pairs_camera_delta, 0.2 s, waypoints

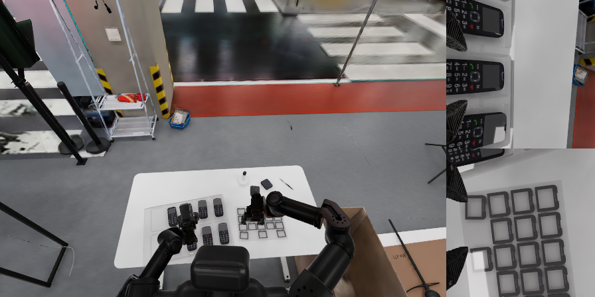R 156 417 1187, 1 64 77, 100 5 -5, 59. L -208 391 1282, -17 -7 98, 97 -17 15, 64. Camera 1279, 1 -65 -76

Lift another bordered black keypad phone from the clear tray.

R: position x=+0 y=+0 z=+0 rotation rx=-0.3 ry=-0.3 rz=+0.2 grip=+1 | L: position x=-1 y=-7 z=+5 rotation rx=+0.3 ry=-0.5 rz=-0.4 grip=+1
